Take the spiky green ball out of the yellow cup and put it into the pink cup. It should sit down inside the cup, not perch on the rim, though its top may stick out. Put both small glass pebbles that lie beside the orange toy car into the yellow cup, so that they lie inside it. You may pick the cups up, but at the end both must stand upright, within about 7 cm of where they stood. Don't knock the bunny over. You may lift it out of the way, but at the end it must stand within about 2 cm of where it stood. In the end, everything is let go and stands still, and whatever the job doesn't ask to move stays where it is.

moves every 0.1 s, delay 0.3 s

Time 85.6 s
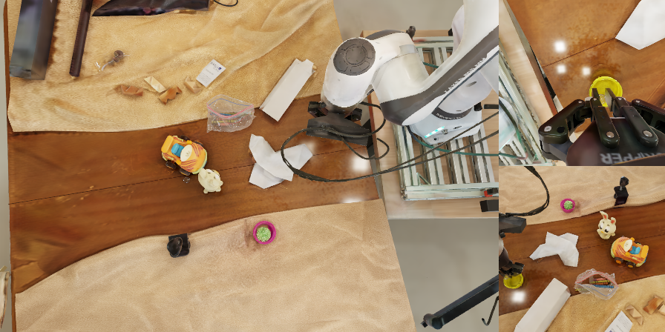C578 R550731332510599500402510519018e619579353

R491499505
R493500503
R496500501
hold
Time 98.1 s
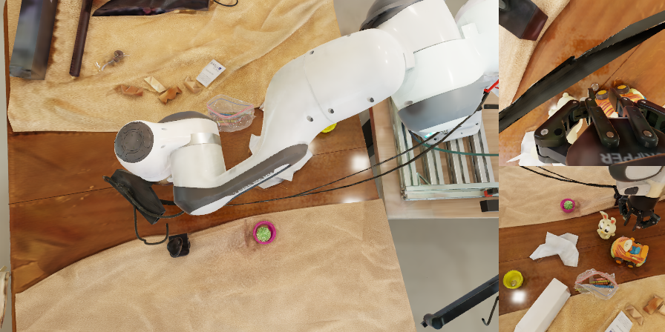C578 R449728290501600500425500566031e557619317

R492525496
R493523497
R494519498
R495516499498498502500
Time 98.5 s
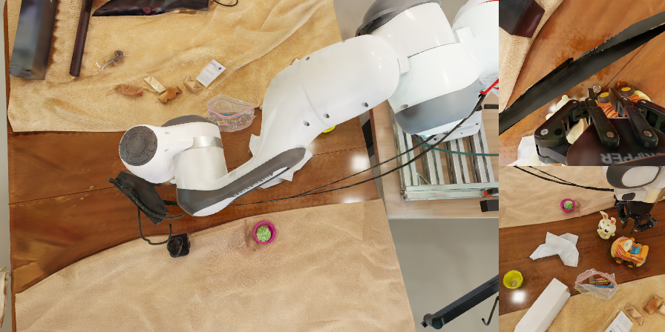C578 R450733290501600501425500566031e557621316

R496514499498498502500
R498513500498498501500
R498512499498498501500
R498511499498499501500
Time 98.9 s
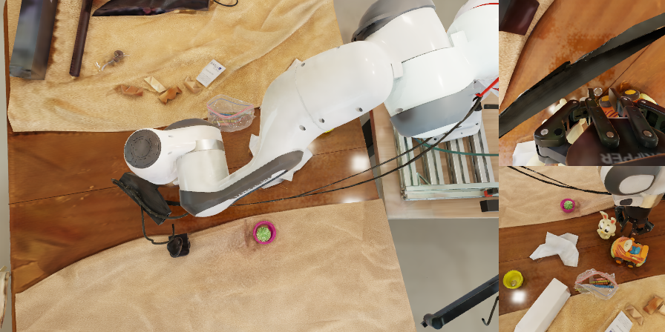C578 R450738291501600502424499566031e556622316

R497509498498499502500
R497508497497499502500
R496506497497498502500
R496505496497498501500
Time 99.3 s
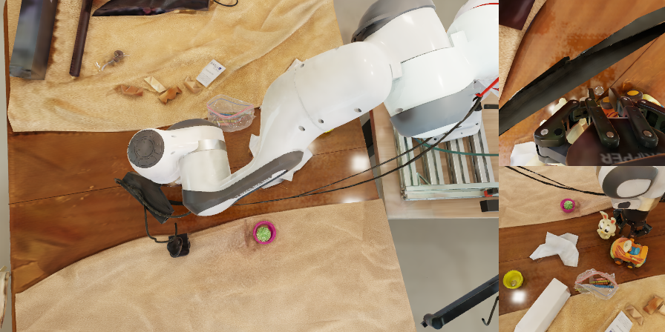C578 R451740292501600502424500565031e556622316

R496504496497498501500
R496503496497499501500
R496503496
R497503497
